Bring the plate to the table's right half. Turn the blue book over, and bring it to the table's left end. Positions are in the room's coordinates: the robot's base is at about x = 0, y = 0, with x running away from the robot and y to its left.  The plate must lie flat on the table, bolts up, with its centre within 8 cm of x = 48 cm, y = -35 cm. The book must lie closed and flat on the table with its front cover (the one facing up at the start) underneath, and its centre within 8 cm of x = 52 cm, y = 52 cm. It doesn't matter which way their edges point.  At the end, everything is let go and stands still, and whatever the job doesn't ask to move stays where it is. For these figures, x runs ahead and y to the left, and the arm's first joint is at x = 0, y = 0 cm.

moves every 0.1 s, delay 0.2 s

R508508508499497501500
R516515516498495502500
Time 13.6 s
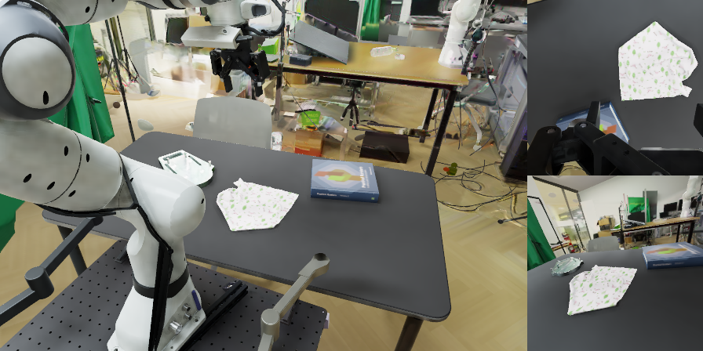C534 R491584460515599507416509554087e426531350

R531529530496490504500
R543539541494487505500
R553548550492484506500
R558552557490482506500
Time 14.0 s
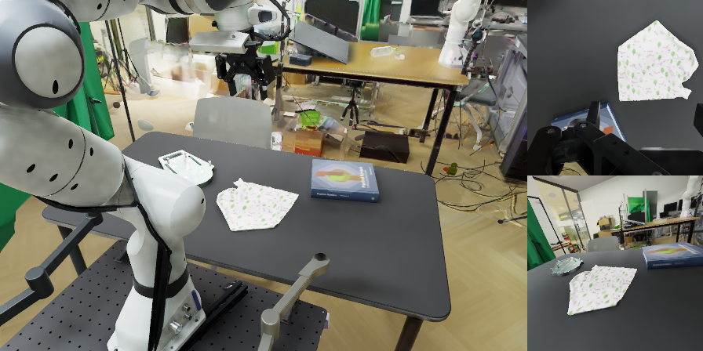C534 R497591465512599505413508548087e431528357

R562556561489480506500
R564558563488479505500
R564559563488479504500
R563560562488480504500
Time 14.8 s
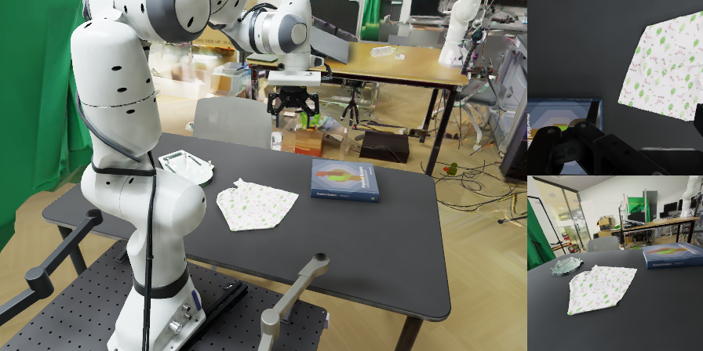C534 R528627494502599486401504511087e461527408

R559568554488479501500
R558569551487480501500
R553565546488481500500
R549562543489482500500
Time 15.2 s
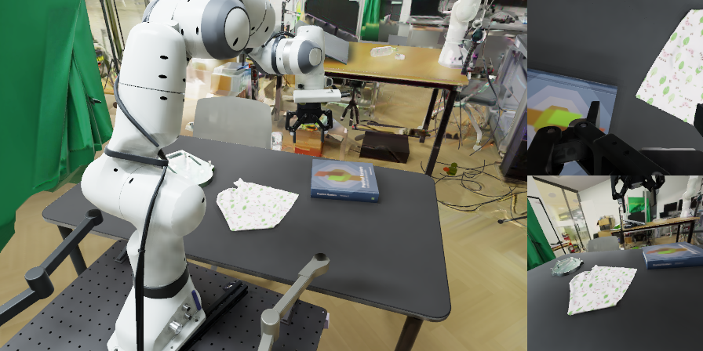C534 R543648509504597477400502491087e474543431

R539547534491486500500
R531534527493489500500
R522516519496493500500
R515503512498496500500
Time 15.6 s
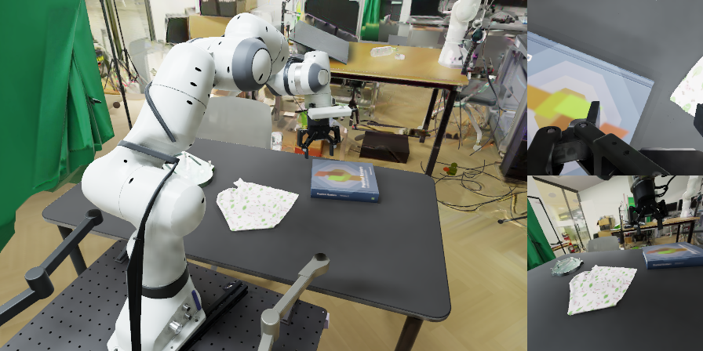C534 R553666518508594468403500476087e482562446

R510495507
R506492503
R504492502
R503494501
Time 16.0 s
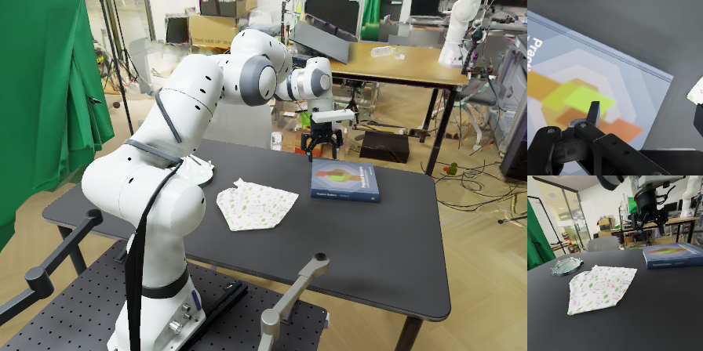C534 R556669521509594467404500474087e484569449

R503497500
R502499500
hold
hold
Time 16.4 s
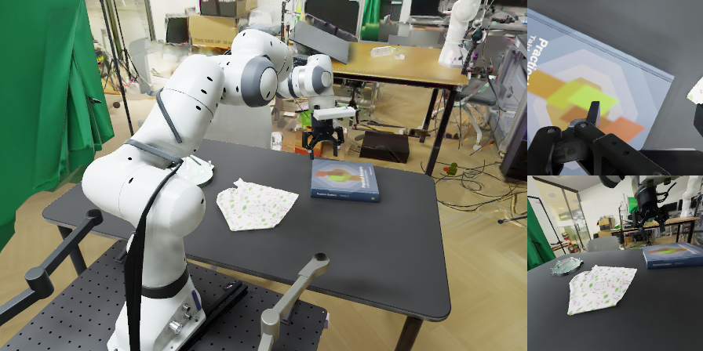C534 R557667522509594467404500473087e485570449

hold
hold
hold
hold
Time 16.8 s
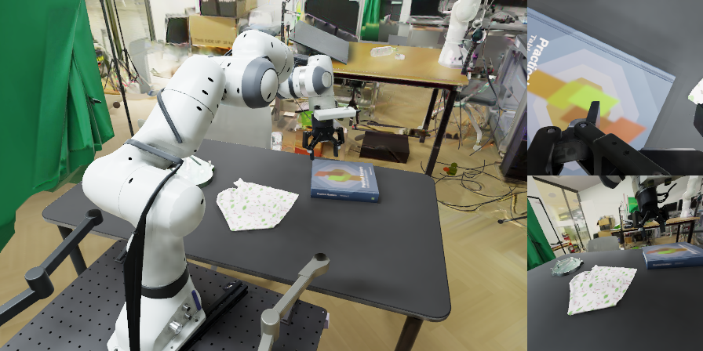C534 R557667522509594467404500472087e486571449

R500503509505500501500
R501506519511500503500
R502512537520500506500
R502517550528501508500
R503521558533501510500
R503523562535501511500
R502524562535501511500
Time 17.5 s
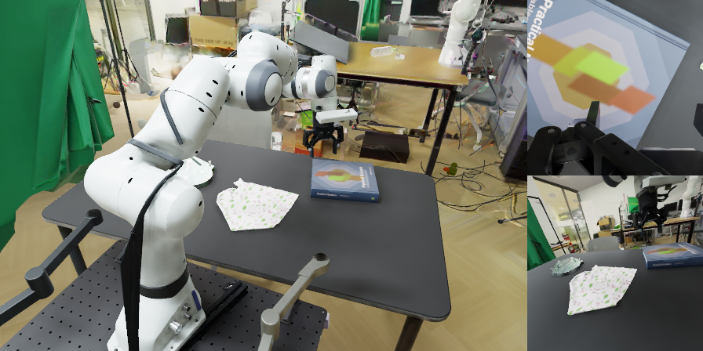C534 R558671535504599489404500472087e489572447

R502525563535502511500
R502527560533502510500
R502529558531502509500
R503532549526502507500
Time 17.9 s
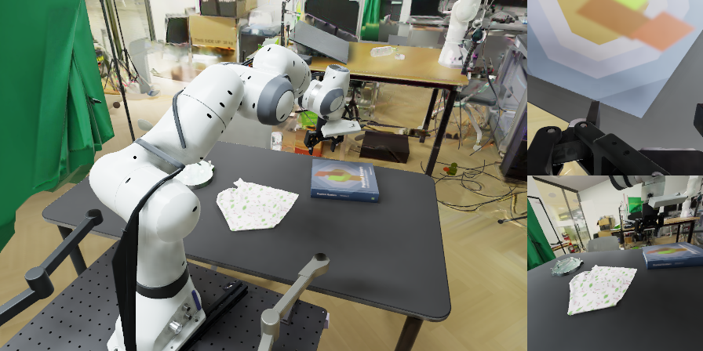C534 R558677553492597523404499472087e496579445

R504535541521502505500
R505535529515502503500
R505534520510502501500
R505527511507502500500
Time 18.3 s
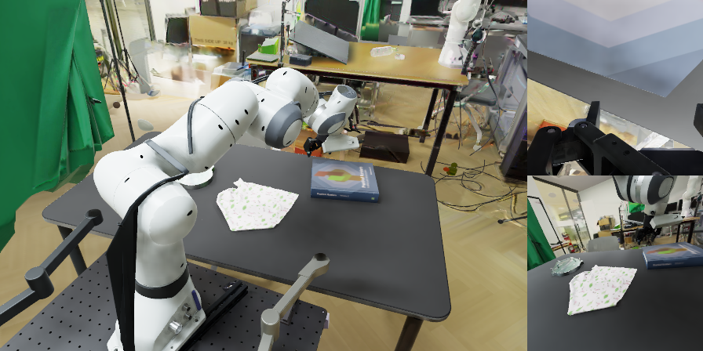C534 R558687563486589542404498472087e500590445

R505520504505501500500
R505512497504501500500
R506506492503501500500
R505502488
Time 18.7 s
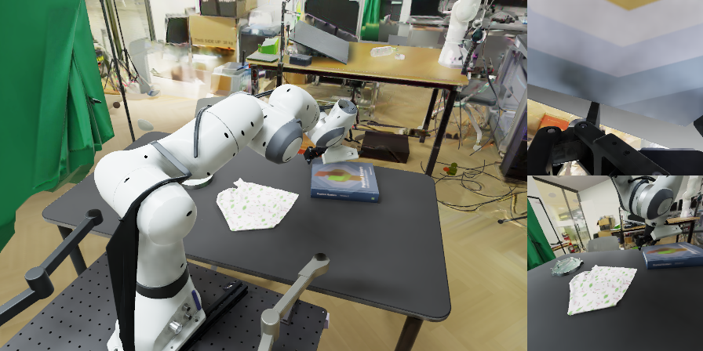C534 R559695564486588545404499472087e501597445

R503502484
R504502479500501499500
R505502473498501498500
R507502469496501498500
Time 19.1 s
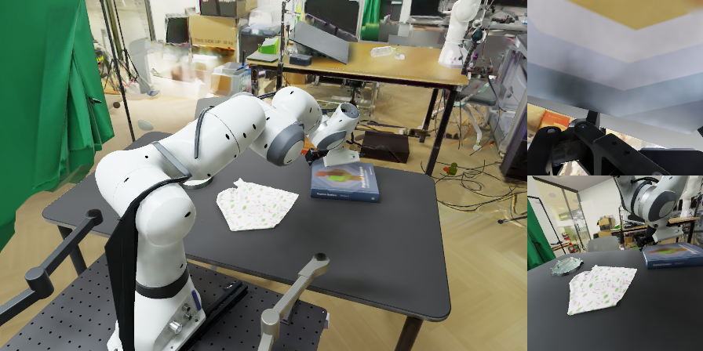C534 R560695563485587548404499472087e502596444

R508502465495501498500
R509502463493501497500
R510503459492501496500
R510504456490502496500
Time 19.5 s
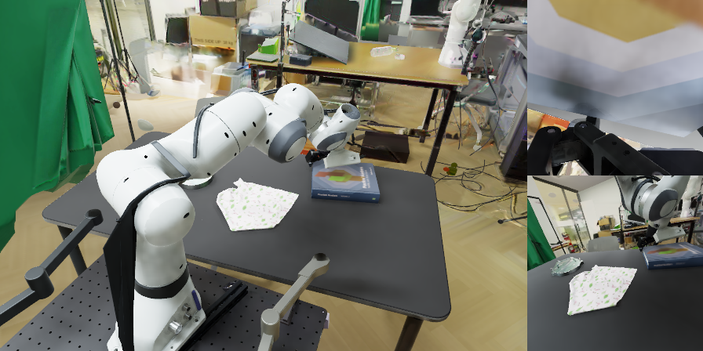C534 R560695560485587547404499472087e503593442

R511504454489502496500
R511505453488502496500
R511505451487503496500
R510505451486503496500
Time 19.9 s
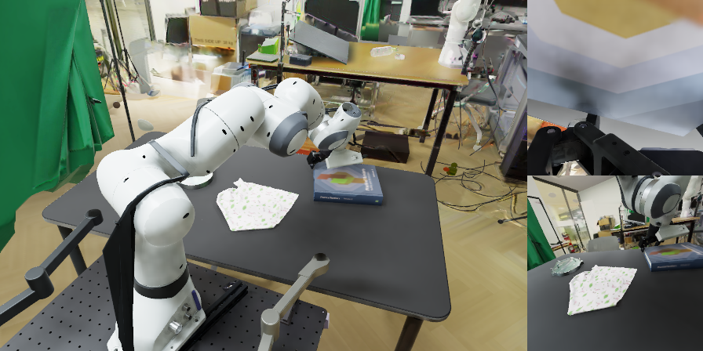C534 R561695555487590543404500471087e503589442

R510505450485503496500
R509505450485504496500
R508505450485504497500
R508505449485504497500
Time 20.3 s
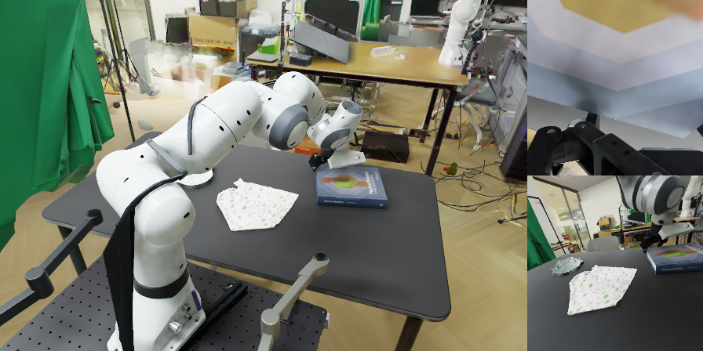C534 R563695549490593536404501471087e503585441

R508504449485504497500
R508504448485504497500
R507504448486504497500
R507504448486505497500
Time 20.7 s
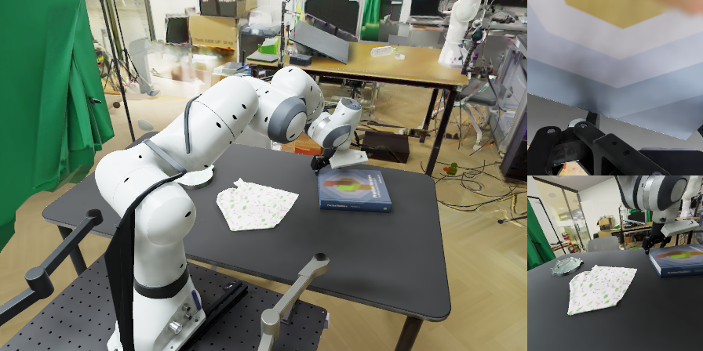C534 R565695542492596528404501471087e502582441

R507503448485505497500
R507503448485505497500
R507503448485505497500
R507502449485505497500
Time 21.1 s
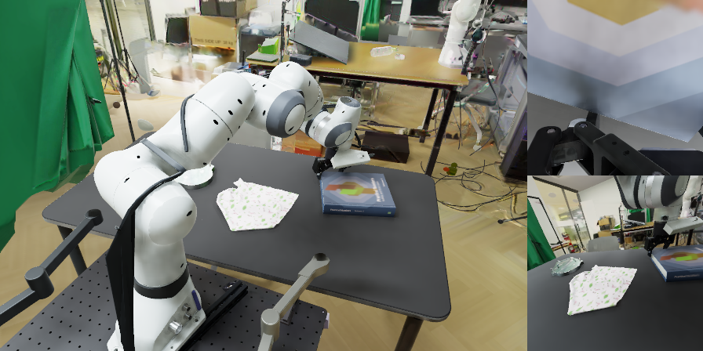C534 R566696536495598519404501471087e501579441

R506502448485505497500
R506501448485505497500
R506501448485505497500
R507500446485505497500
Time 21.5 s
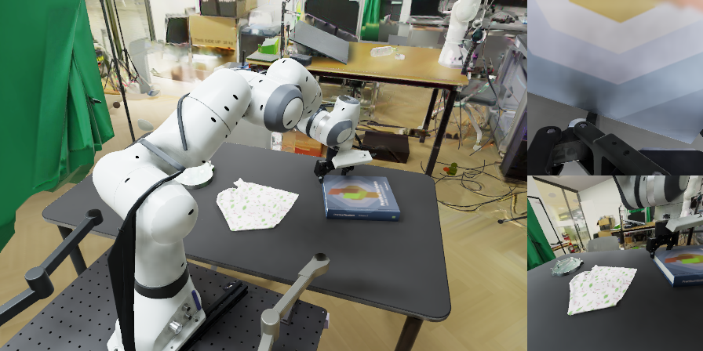C534 R568696529498599510404501471087e499578442

R507500445484505496500
R507499442482505496500
R508498440481505495500
R508497438480505495500
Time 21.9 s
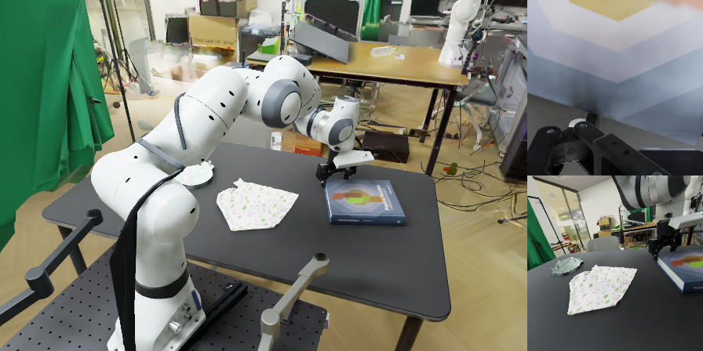C534 R569697521500600499404500471087e498576443

R509496436479506494500
R509495435481506494500
R509493434482506495500
R509492434485505496500
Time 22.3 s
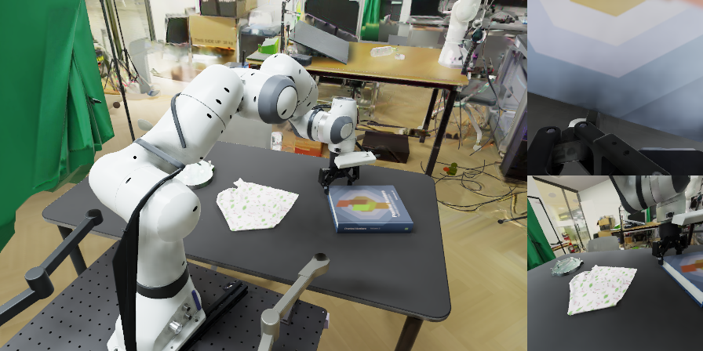C534 R571698510504598483404500472087e496576444

R509491433488505496500
R508491433490506497500
R507490433491506497500
R506491434492505497500
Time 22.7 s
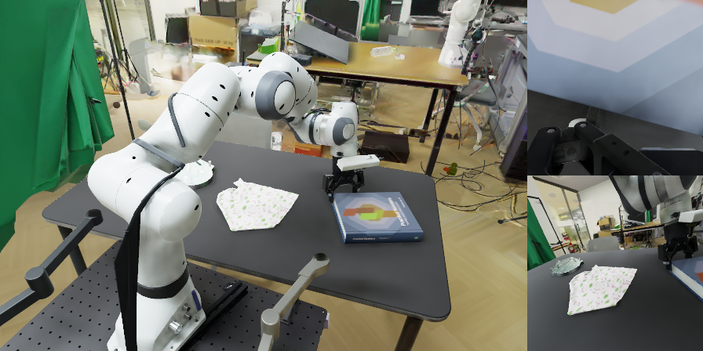C534 R574698498507596473404499472087e495574443

R506491435493505497500
R506491437494505497500
R506491437494505497500
R506491436494504497500
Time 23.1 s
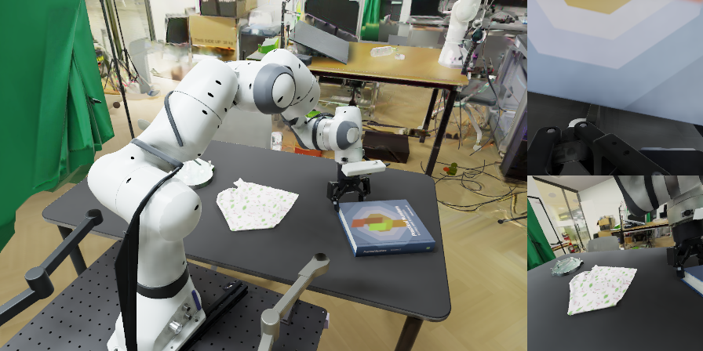C534 R576697485508594467404499474087e495570442

R506491435494504497500
R506491436495504497500
R506491437495504497500
R505491437495504497500
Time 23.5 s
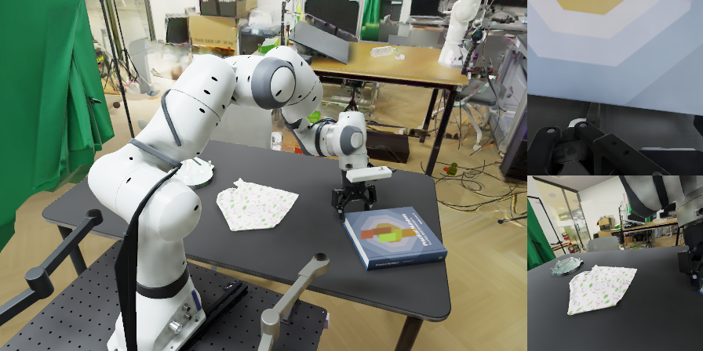C534 R579697473509592462403499474087e495567439

R505491438495504497500
R505492438495504497500
R505492439496504498500
R505492439496504498500
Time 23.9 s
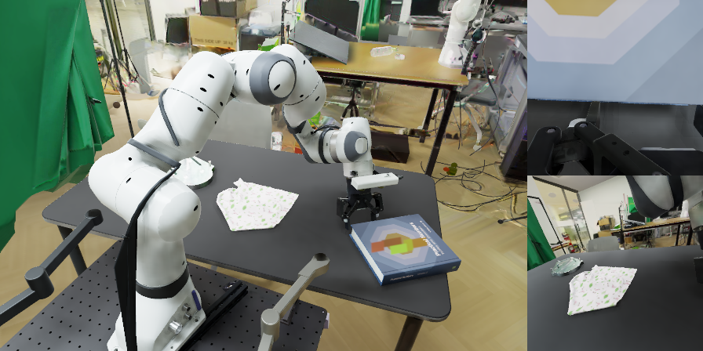C534 R581697460510590457403499475087e496564437

R505491439496504498500
R505492439496504498500
R505492439497503498500
R505492440498503498500
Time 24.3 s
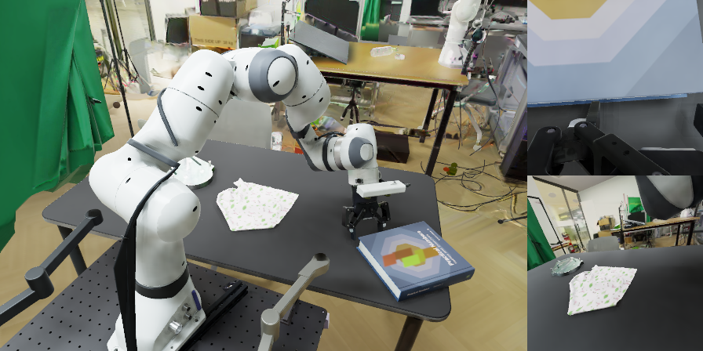C534 R583696448510588453403498477087e496562435

R505492440499503498500
R504492442500503498500
R504492445500503499500
R502492453501503499500
